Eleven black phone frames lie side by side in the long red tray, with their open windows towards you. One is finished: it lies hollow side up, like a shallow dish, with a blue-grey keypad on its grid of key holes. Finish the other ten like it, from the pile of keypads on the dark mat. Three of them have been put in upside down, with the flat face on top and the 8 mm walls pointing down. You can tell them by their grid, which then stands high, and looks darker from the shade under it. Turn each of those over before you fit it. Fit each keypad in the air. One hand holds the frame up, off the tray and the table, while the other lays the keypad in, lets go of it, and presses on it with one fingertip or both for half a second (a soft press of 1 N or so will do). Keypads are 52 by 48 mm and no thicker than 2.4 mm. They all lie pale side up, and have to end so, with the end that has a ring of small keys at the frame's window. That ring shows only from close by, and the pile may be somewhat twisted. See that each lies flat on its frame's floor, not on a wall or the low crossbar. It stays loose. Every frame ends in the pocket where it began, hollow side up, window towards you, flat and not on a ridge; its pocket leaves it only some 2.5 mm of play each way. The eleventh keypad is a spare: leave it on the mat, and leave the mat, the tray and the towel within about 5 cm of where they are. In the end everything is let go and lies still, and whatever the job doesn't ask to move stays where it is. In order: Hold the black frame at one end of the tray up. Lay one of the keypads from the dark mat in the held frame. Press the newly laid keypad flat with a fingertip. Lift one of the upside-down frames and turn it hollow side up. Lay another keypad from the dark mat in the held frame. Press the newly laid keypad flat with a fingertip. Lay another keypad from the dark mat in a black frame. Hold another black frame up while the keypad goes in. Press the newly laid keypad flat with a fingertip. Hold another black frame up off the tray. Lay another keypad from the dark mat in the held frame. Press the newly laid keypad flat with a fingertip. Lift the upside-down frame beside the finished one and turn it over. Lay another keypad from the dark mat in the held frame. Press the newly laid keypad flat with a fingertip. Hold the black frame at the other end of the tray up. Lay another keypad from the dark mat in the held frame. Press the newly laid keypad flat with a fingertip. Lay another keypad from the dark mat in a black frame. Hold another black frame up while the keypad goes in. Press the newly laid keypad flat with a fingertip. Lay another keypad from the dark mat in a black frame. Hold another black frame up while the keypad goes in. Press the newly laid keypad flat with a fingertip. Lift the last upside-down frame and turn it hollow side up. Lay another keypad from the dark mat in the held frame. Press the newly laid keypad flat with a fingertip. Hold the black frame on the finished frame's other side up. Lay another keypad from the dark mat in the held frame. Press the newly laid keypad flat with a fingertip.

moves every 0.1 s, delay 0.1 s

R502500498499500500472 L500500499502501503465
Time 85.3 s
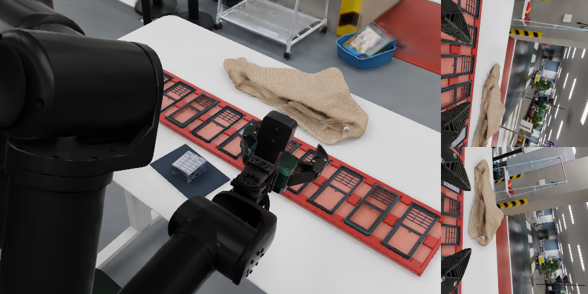C541 R537652445546518587586516452095e461627317 L461659507576520561564477427095e360626399

R504500496498500501472 L500500498504502507465
R509499493498501501476e521496486 L499500495506503512469e473495519
R511499491497501501487e526494482 L499500493508504515483e465492526
R509500492496500501500 L500500490509506517500
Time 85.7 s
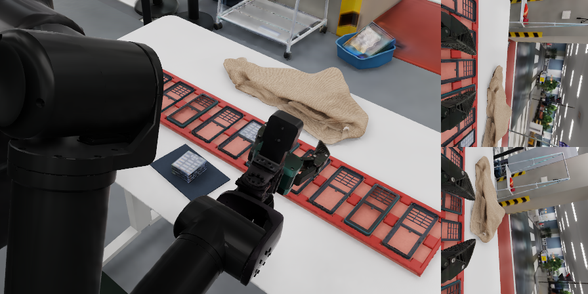C541 R540653443546522586585516450068e465626314 L460659506575527561565493424061e354625403

R510498492497500501500 L501500490508506517500
R512498491497501501500e516495490 L501499492508507516500e478492527
R513498490496501501500e518494489 L501499492508507516500e479492531
R511498491496500501500 L501499492509508516500
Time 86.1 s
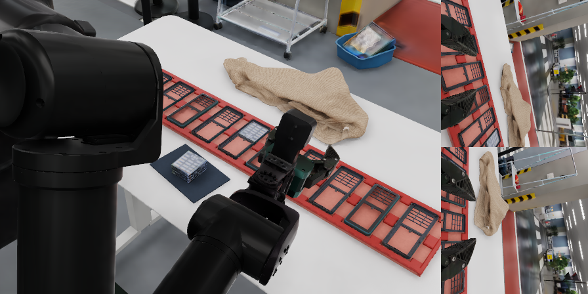C541 R544653439546528584585515449068e471624311 L460661503571539558556517419060e345622413

R512497491497501501500 L503496491509508515500
R512498491496501501500 L502497493508508516500
R512498491496501501500 L503496492508509515500
R513497491497501501500 L503496492508510515500
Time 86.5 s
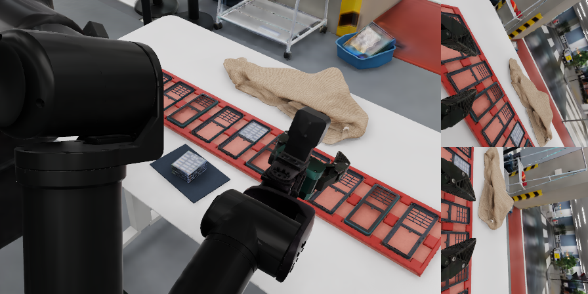C541 R549653435546533582584514447068e474623309 L460661500568549555540538417060e341620425

R513498490497501501500 L503498491507510515500
R513498490497501501500 L504497491507510515500
R513498491496501501500 L505497491507510515500
R513499491496501501500 L506496491507511514500
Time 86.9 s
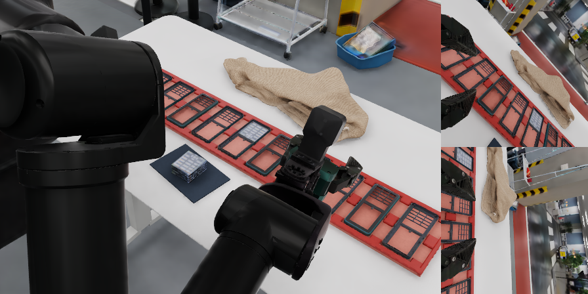C541 R553654431546539579583513445068e477622308 L460661496562559551518553417060e342617439

R513498491497501500500 L506496491507512514500
R512500491497501501500 L505497491507512514500
R512501491497501501500 L505497490507513514500
R513501491497501501500 L505498490506513514500
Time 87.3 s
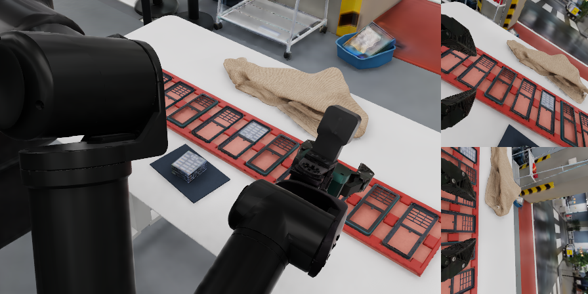C541 R558654428547543577582511444068e481621308 L461662492557568547492561421060e347613456

R512503491496501501500 L506497490506513513500
R512503491496501501500 L507497490506513513500
R512503491497501501500 L506498490506514513500
R512504490497502501500 L507498491505515513500e526482530
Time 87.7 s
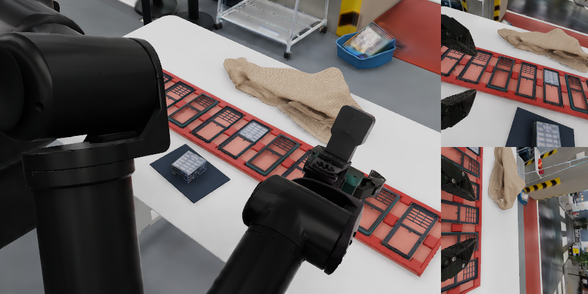C541 R562656424547548574581510442068e484620308 L463662487551575541466562429060e356606471

R512505491496501501500 L506499492505514513500e526482527
R512505492496501501500 L506501491505514512500
R512505492497501501500 L508500489505515512500
R511506491497501501500 L508500490505515512500
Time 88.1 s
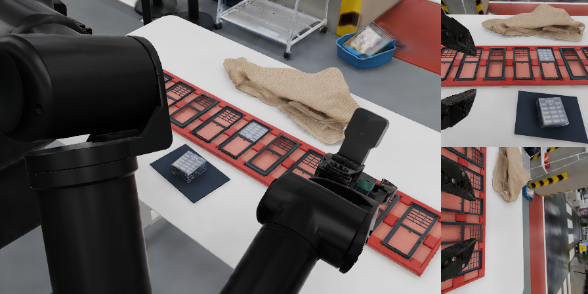C541 R566658421547553571580508441068e487620308 L465663482544582536441556442060e366598481

R511506491497501501500 L509500490504515512500
R510506492497501501500 L509501489503516511500
R510507492497501501500 L510501489503517509500e509491506
R510507492497501501500 L509503488503518508500e502494503
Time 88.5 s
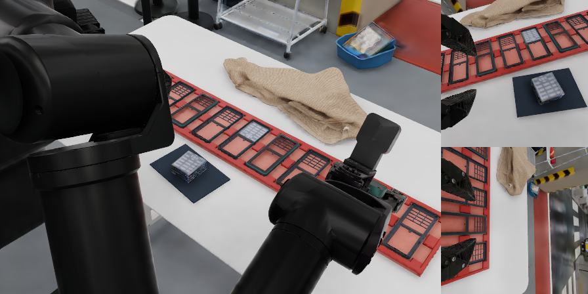C541 R570661417547557567579506439068e489619308 L468664476538588529421547461060e374591488

R510508492497501502500 L508505487502517507500
R510508492497501502500 L509504487501517507500
R511507492497501501500 L510504487501517508500
R510508493497501501500 L510504488501517509500
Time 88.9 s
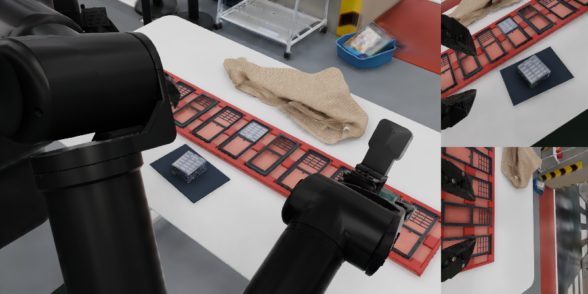C541 R574664414547561564578505438068e492618309 L471667469534592521409538483060e378588489

R509509493497501501500 L510504487502517510500
R508509493497500501500 L510504488502516510500
R508510493497500501500 L511505487501516511500
R509510492497501501500 L511505488501515511500
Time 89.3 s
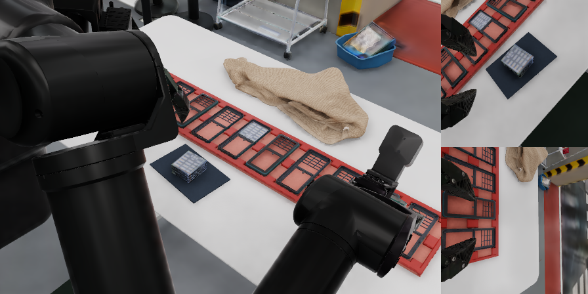C541 R578668411547564561578504437068e495618309 L474670463524596515403523507060e386585491

R508510493497501501500 L512504488501516510500
R508510493497501501500 L511506487500516509500
R508511494497501501500 L511506488499516509500
R508511493497500501500 L511507487498517509500
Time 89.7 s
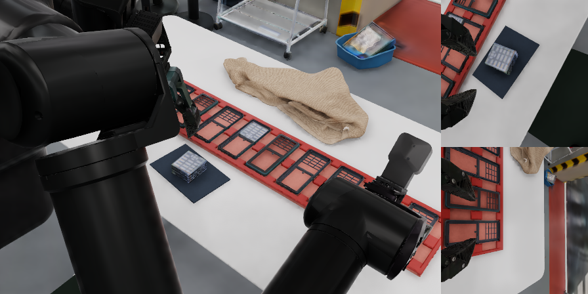C541 R581672408547567558577502436068e497617310 L478672456513599509405509530060e397582491

R507510494497500501500 L511506488498516507500
R505506496 L508503494499510504500
R504505497 L506503495499508503500
R504505497499500500500 L506504493499508503500
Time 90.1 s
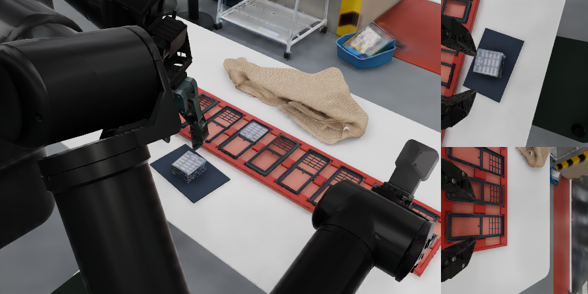C541 R583675406546569556577501436068e499617311 L480674452506600505411503546060e405581489

R504506497 L507504493499508503500e511503495
R503504498499501500500 L506503495499507502500
R503503498 L504503496498504502500
R502503499499500500500 L503503494498504502500
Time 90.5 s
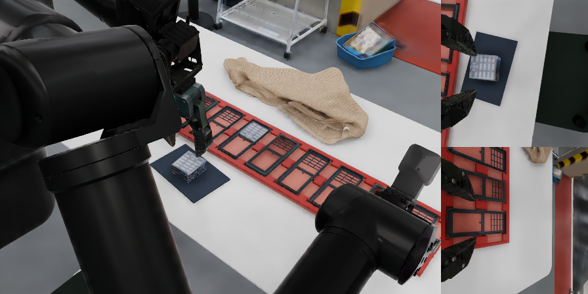C541 R584677405547570555576500435068e499617311 L482676450503600502416501554060e409581488

R502504498 L505503494499505502500
R503504498499500501500 L505503494499506502500
R502502499 L503501498499504501500
hold
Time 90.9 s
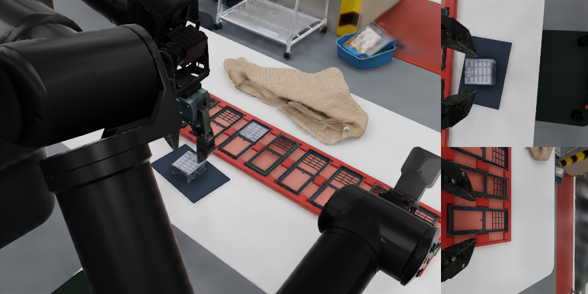C541 R585678404546571554576500435068e500617311 L483677447500600500420500560060e412581487

hold
hold
hold
R500503500 L500502500
R500507500 L500504499
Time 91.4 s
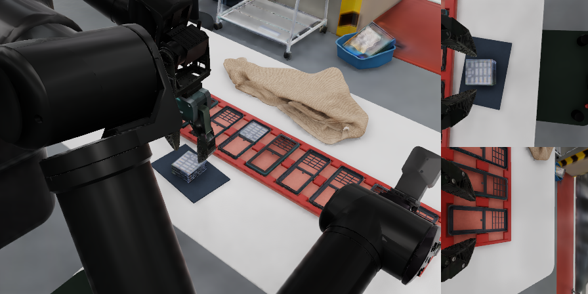C541 R585678405546571554576500435068e500617312 L484677448500600500420500560060e412581486

R500512500 L500507498
R499515500500501499500 L499509497
R498513500 L499507497
R498509499 L499504498
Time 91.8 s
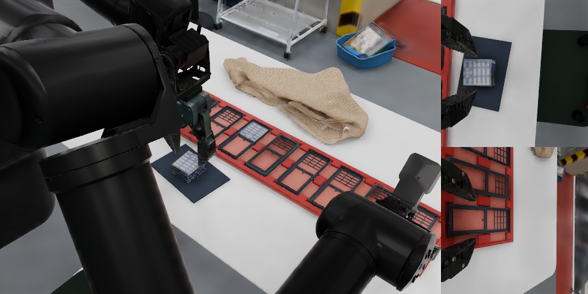C541 R585683405547570554576500434068e499617312 L483679447500600500420500560060e413582486

R500504499 L500502498
L500502499
R499500500500500500472
R500500500500500500472
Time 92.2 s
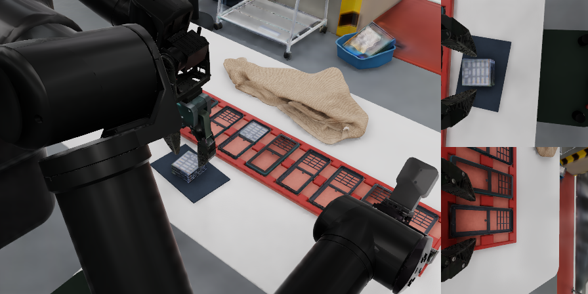C541 R585684405547570553575500434063e499618312 L484680447500600500420500560060e413582486

R500496500500500500478
R500493499500500500487
R500486500500500500487
R499482500499499500487
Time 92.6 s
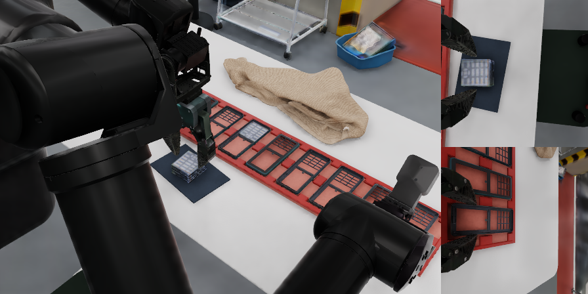C541 R584681405546571553576500434054e500617312 L483680447500600500420500560060e413582486

R493483504496494500490
R486486507493489501490
R481488512491484502490
R479490513491482501490
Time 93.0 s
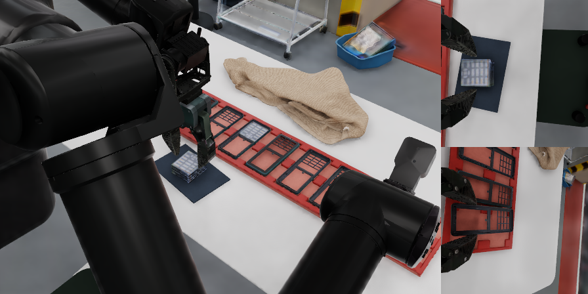C541 R579676407537577552584496446054e506612311 L483680447500600500420500560060e413582486

R478491512491482501490
R477494511491482502490
R478493512493482502490
R478495511494481502490
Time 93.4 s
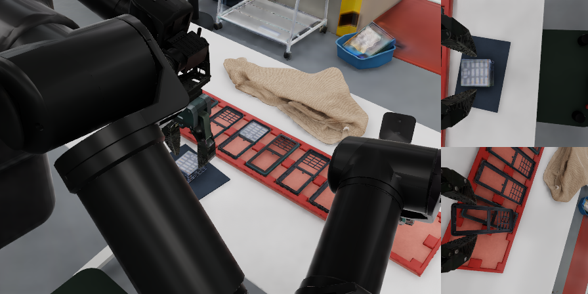C541 R570673412521583551595494470054e517604312 L483680447500600500420500560060e413582486

R478497510494481502490
R479497510495481501490
R478498510496481501490
R478499510497480501490
